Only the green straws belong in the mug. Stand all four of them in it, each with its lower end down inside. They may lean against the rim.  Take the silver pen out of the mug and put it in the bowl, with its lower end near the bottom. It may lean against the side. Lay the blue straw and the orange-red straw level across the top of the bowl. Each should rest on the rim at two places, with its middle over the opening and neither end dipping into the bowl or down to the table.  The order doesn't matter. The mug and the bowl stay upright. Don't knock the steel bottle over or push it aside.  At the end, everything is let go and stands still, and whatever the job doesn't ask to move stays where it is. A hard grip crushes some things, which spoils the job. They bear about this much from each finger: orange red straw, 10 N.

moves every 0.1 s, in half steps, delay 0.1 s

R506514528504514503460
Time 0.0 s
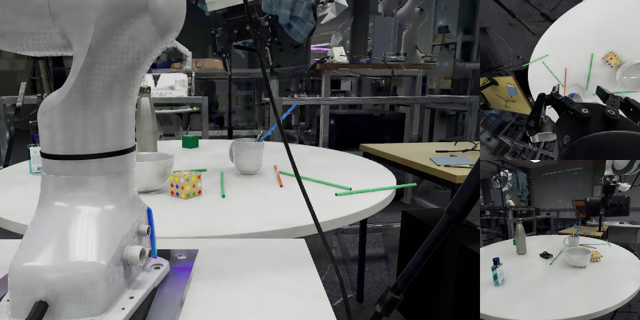C511 R506494480524595518403523504088e453396363

R514526556505526504460
R522540588510548506460
R527550610514564509460
R530556625516576509460
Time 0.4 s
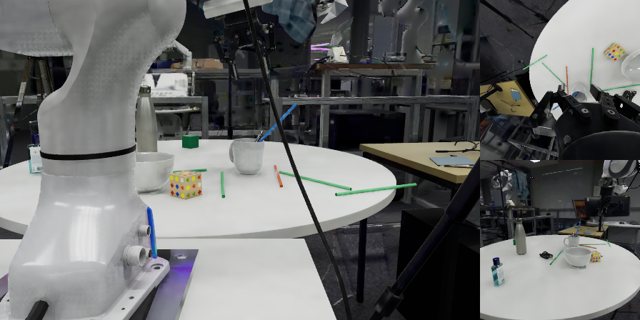C511 R508497486524595518404521518061e454395369

R533560630518580509470
R536558632519582506479
R539558633521584505488
R541554632521584500500
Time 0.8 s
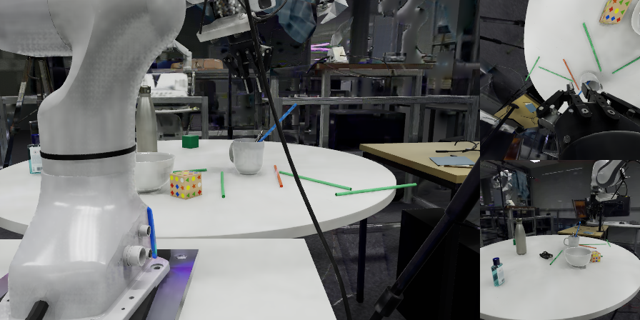C511 R511505502527595516418513556027e458397389

R543554633520584496500
R540552631519582492500
R537550630518578491500
R535546617515570490500
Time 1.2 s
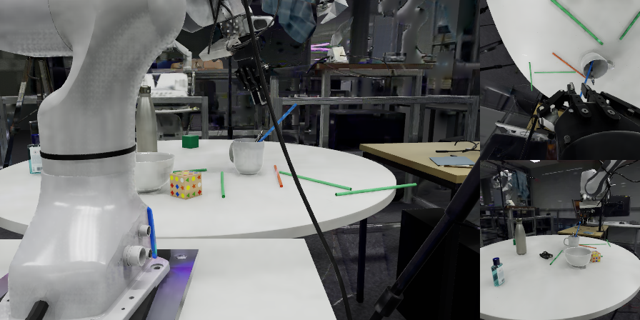C511 R515513520532594514449505586025e461403407

R535538604510564490500
R535532583506550490500
R534528568503536489500
R528518544500522491500
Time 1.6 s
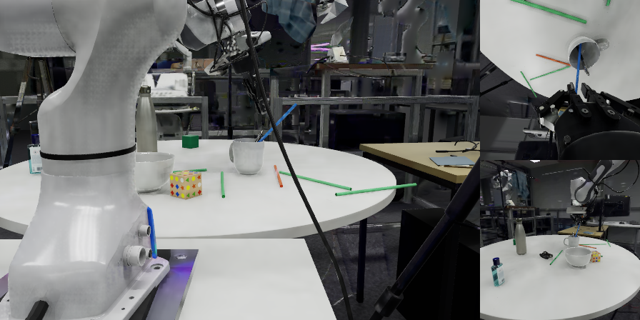C511 R518520534538592510476500597025e462412422

R522508525498514492500
R516498509497508495500
R511492503497506495500
R508490498495504496500
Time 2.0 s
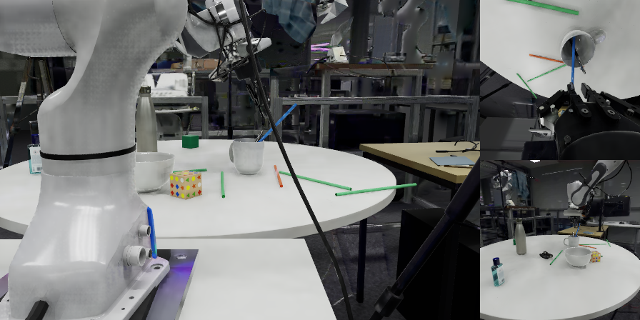C511 R520522538540591509482499598025e462416428

R507492496495504496500
R505496497495504496500
hold
hold
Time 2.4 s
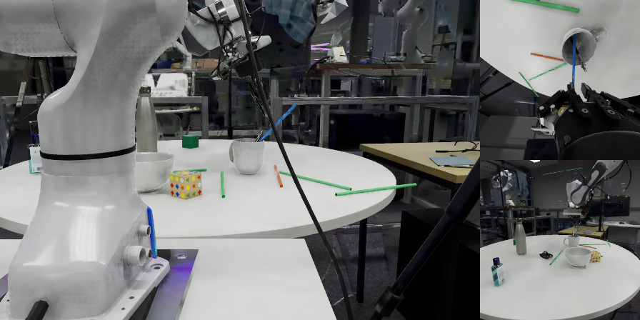C511 R521521538541591506484500599025e462416428

hold
hold
hold
hold
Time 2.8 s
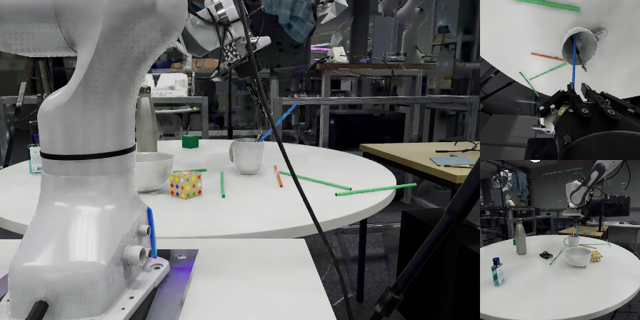C511 R521522538542591506484501599025e462417429

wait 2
R506512499
R513528500
R523544501
R530558505
R528552510
R524544515507496501500
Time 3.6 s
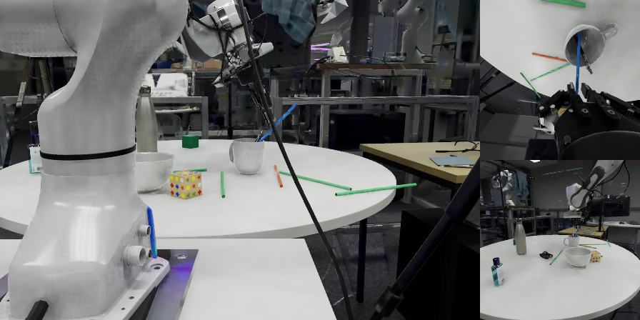C511 R524528536542591503485504599025e462419431

R517530516507496501500
R513520516507496501500
R509512513507496501500
R508508514507496501500
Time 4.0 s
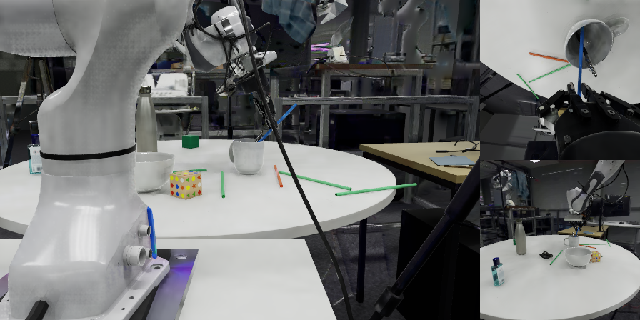C511 R526532537542590503485504599025e463421433

R507506512505498502500
R506506511505498502500
R506504511505498502500
R505504509505498502500
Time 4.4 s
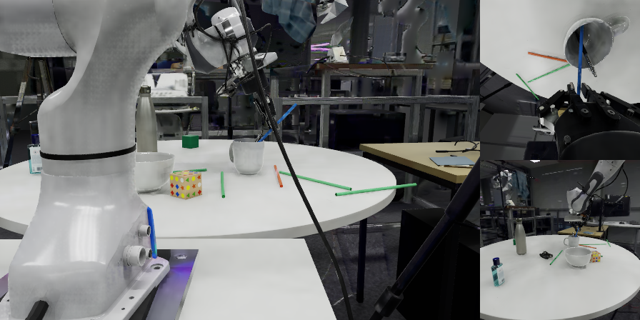C511 R526532537543590504485503599025e463422433

R505504509505498502500
R501504506
R497504504
R494502501
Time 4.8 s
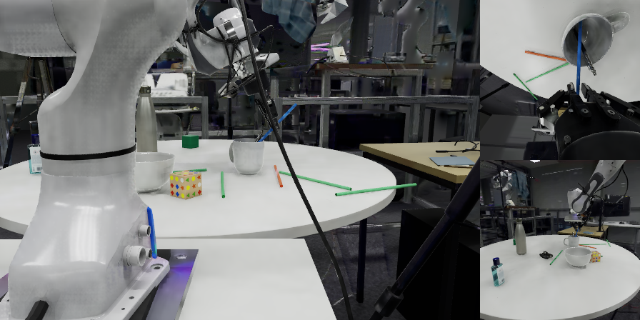C511 R527533538543590506484501599025e464422433

R493500499
R495500498
hold
hold
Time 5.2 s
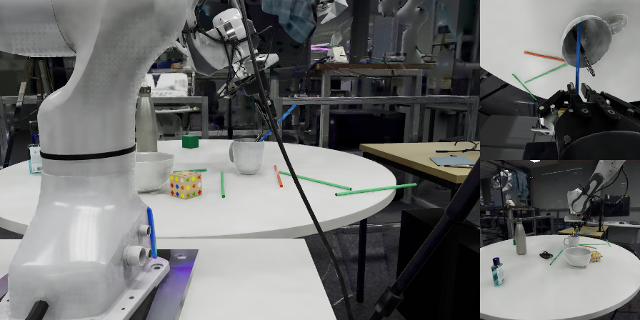C511 R527533539542590506484501599025e464422433

hold
hold
hold
hold
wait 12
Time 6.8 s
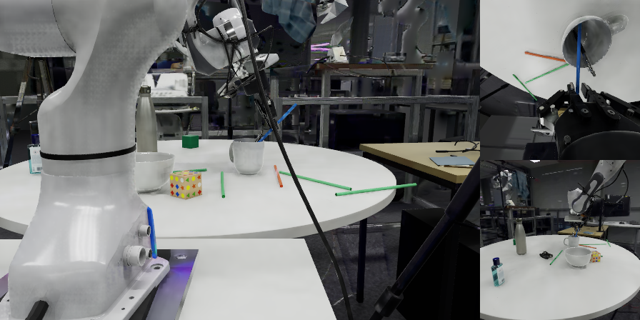C511 R527533538542591506484501599025e464422433

hold
R501500502500500500482
R501500502500500500482
R501500502500500500485
R501500502500500500495
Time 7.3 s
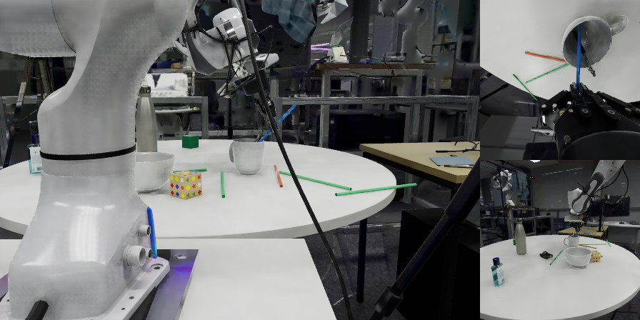C511 R527533538542591506484501599011e464422433

hold
hold
R510476502499500503500
R522450502500498504500
R520406491497498515500
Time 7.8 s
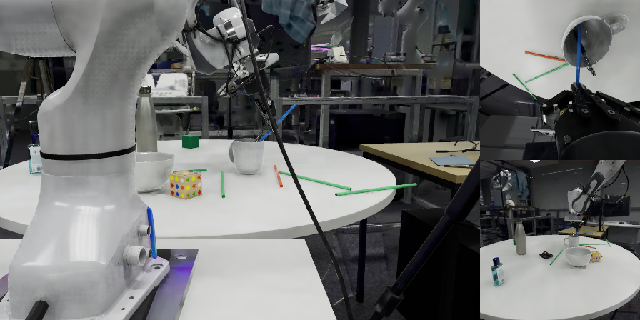C511 R527532538542591507483500599008e464421432

R517370480494498523500
R463378447492498532500
R412400420490498537500
R363452400488498541500
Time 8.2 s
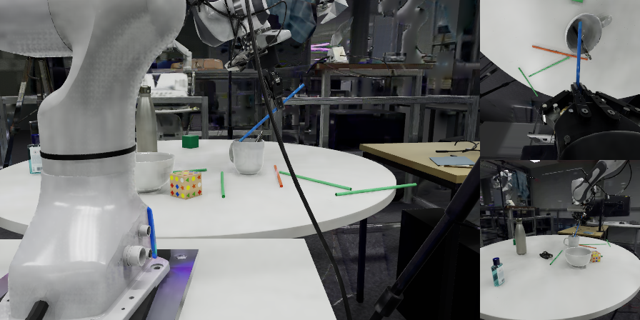C511 R528515536532594507482499598008e466415425

R336492388488496541500
R329524382488496541500
R332538379488496541500
R336546379486498542500
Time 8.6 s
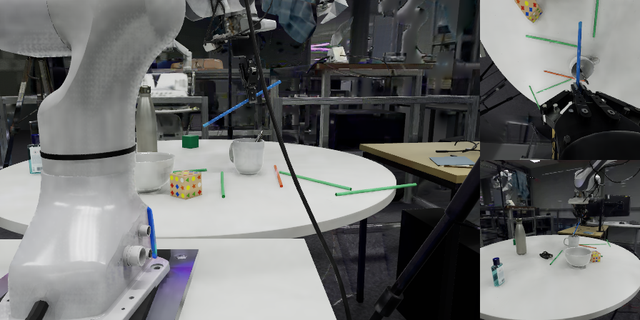C511 R506513524512599504479499598008e463406414

R340546381488498541500
R342548387488498541500
R344548390487498539500
R350550396488498538500
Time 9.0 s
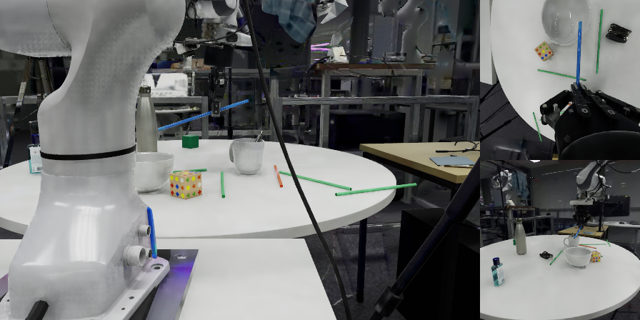C511 R481521508491600498477499597008e459402406

R354550403488498538500
R369546415492498532500
R386542429493500526500
R414534448495500516500
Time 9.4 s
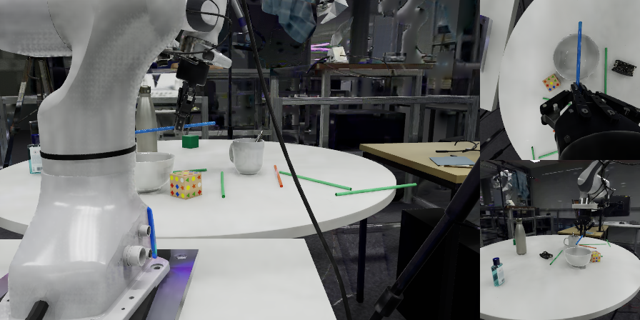C511 R457531493472596491474501596008e456400402

R435528462498502510500
R460516480501504506500
R478506493
R491498500
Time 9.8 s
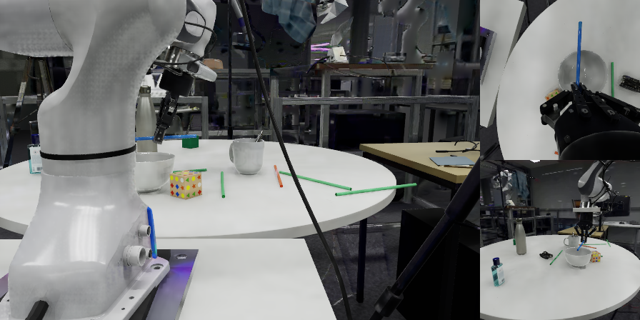C511 R450535488468594490473501596008e455400401

R496494505
R497494506
R497494506
R497496504
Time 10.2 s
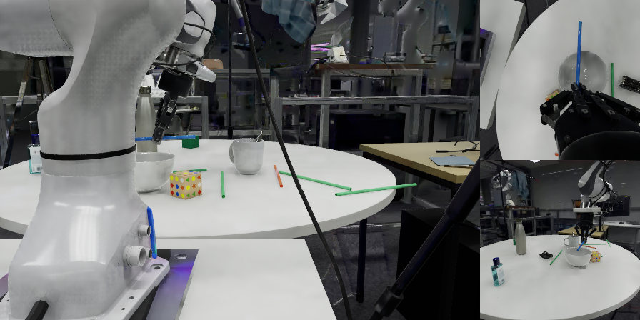C511 R449534488467594491474501596008e454399400

hold
hold
hold
hold
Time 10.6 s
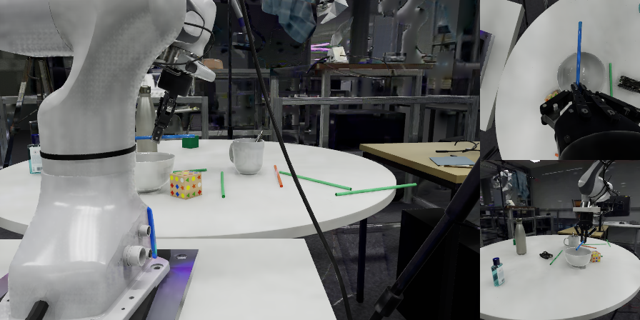C511 R449534488467594492475500597008e454399400

hold
R501514502
R500526504
R499542507
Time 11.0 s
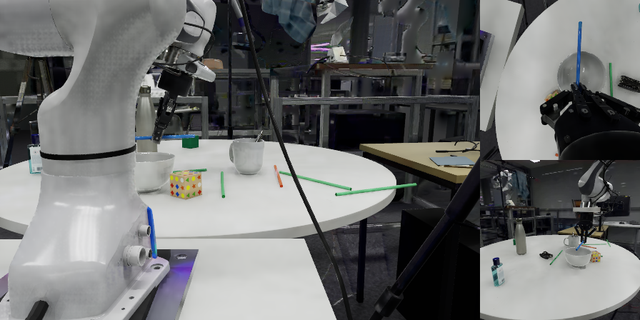C511 R449534488467594492475500597008e454400400

R498554510
R498556510
R500552509
R499540507
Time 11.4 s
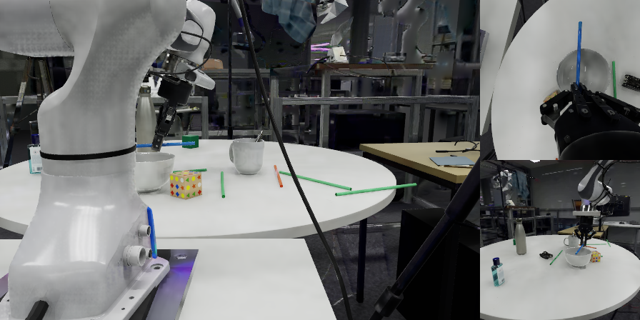C511 R449540488467594492476500597008e455401403

R500528509
R498518510
R498512510
R497510511
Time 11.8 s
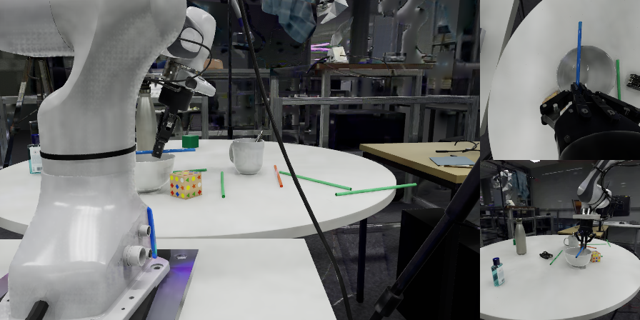C511 R449543488468594492476500597008e455402406

R497510511
R497510511
R498508510
R498506508
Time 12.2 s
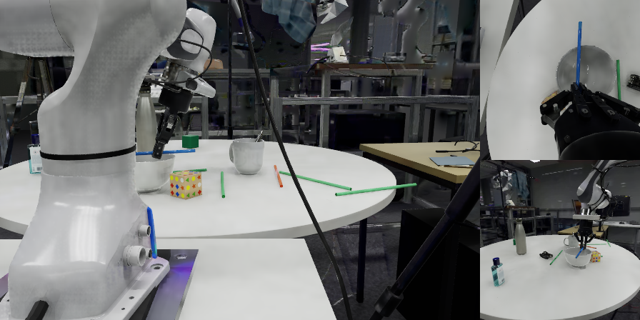C511 R449544489467594492475500597008e455402407

R498502505
hold
hold
R499496498
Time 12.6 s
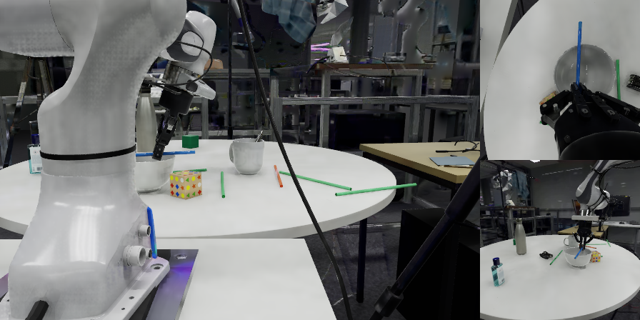C511 R449544490467594491475500597008e455403408

R501498497
R501498497
R501498497
R501498497
R503498496
R501498497
R501498497
R500498496
R500498496
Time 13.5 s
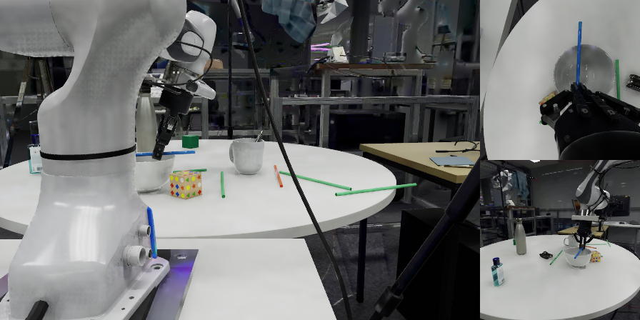C511 R449544490467594491475500597008e456403408

R500498496
R500498496
R500498496
R500498496
R500498496
R500498496499500498517
R499496498499500498517
R499498498499500498515
R500498500497500499506
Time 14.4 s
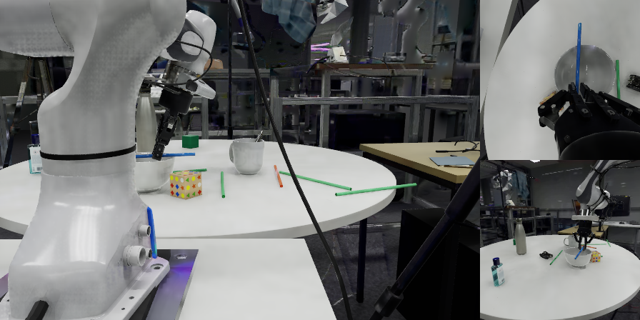C511 R449544490467594492475500597026e455403408

hold
hold
hold
R512478505499498498500
R522454511498494496500
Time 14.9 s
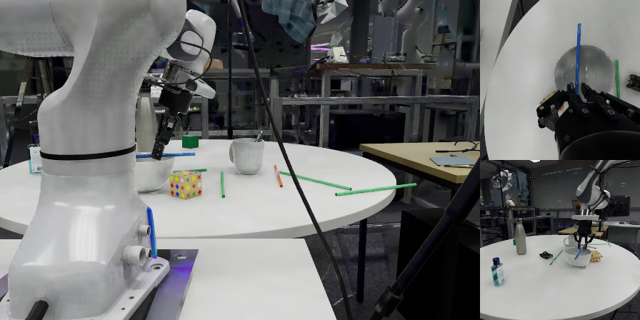C511 R449544490467594492475500597026e455402407

R554432537501486493500
R584416560502480490500
R612424583503476489500
R627438598503474489500
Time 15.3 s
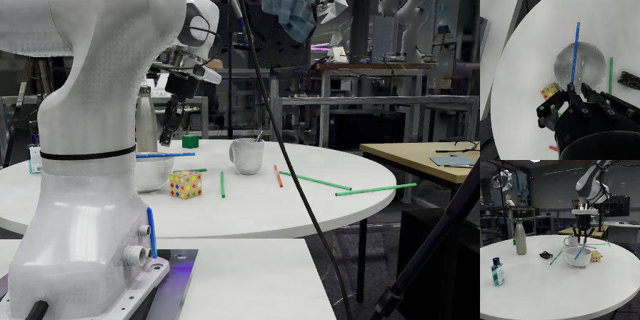C511 R455535494472595490469500595026e456402406

R632460609503470489500
R634478617503466489500
R634496621503464489500
R635504626503464489500
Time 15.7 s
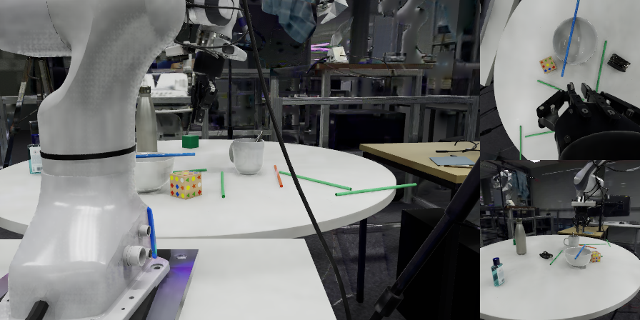C511 R474524507480598491457499590026e460404410

R636508627503462489500
R637510631503462489500
R633514627503464489500
R629516624504464491500
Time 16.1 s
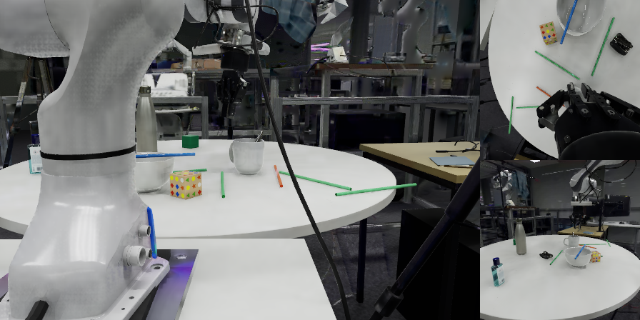C511 R496521525489599493442500582026e467413423

R614522612502468492500
R601524600502472495500
R580528582500478496500
R564530570501484497500
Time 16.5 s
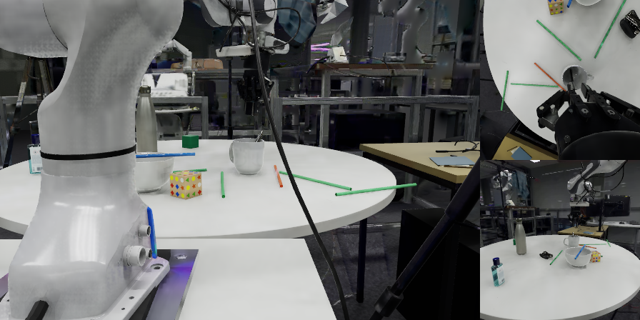C511 R510521536493600494434500576026e472423431

R542528550499488498500
R525524534499490498500
R514520522497490499500
R508518514497490499500
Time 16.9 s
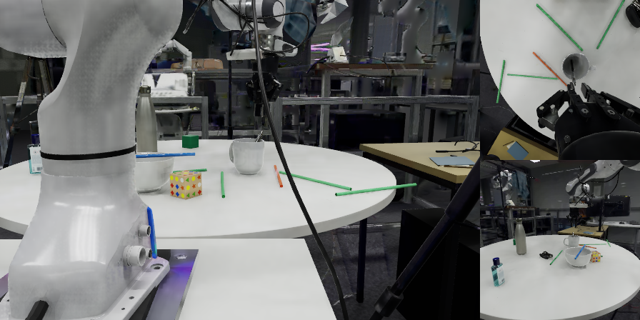C511 R516523542493600495433500574026e475430436

R506516511497490499500
R505518509497492499500
R505518509499494498500
R504514507
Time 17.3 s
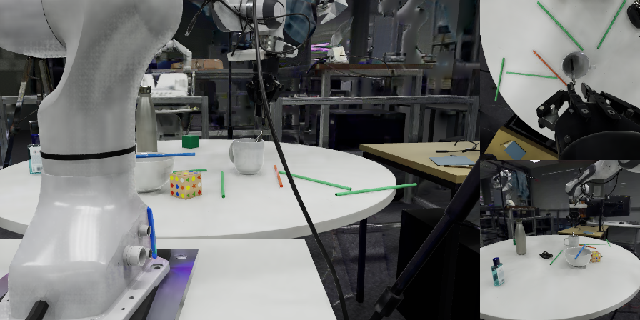C511 R516524543493600494431500572026e476432437

R502508504
hold
hold
R499496498
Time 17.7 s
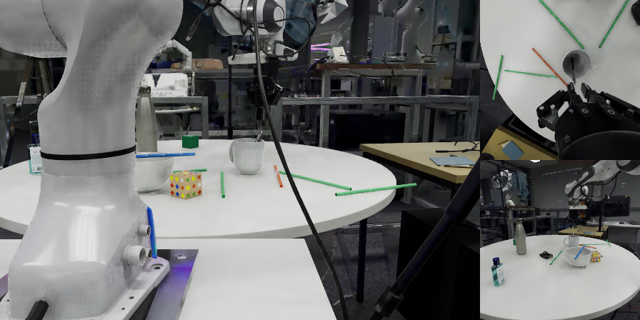C511 R516526544494600493430501571026e476434439

R499496498
R500498496
R500498496
R498498496
R498498496
R498498496
R498498496
R498498496
R498498496
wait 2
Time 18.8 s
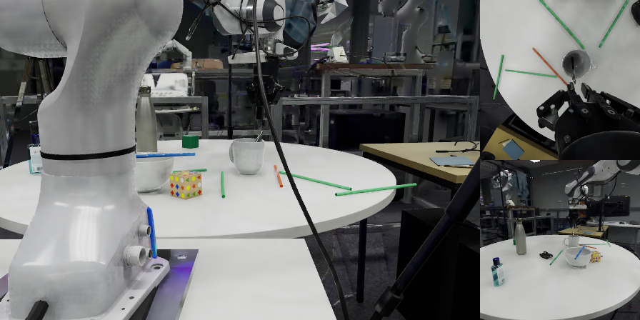C511 R517525544495600493430501571026e476433439

hold
hold
hold
hold
